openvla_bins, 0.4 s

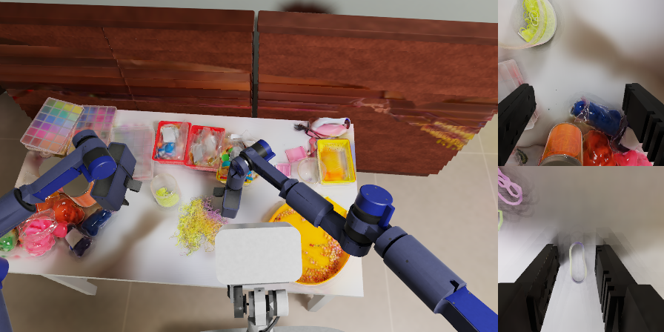R -62 113 1284, -14 40 91, 14 -90 42, 20. L -331 74 1095, 4 45 89, -18 88 -44, 50. Camera 1216, 0 -44 -90

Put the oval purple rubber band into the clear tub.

128 128 128 128 128 128 63 128 128 128 128 128 128 155
